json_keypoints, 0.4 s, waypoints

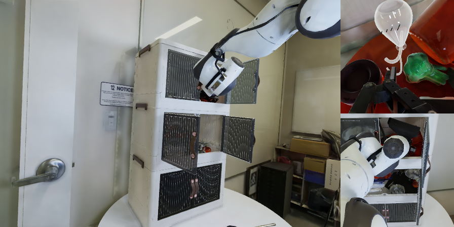R 846 -130 573, 84 -17 -51, -33 -92 -22, 75. Camera 143 555 536, 82 -57 -3, -57 -82 6
{"arm": {"points": [745.1, -108.6, 635.0, 861.4, -85.9, 583.8, 830.4, -173.2, 562.8]}}

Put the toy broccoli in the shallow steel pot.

{"arm": {"points": [746.8, -113.6, 633.5, 852.9, -114.3, 573.9, 839.4, -151.7, 564.3]}}
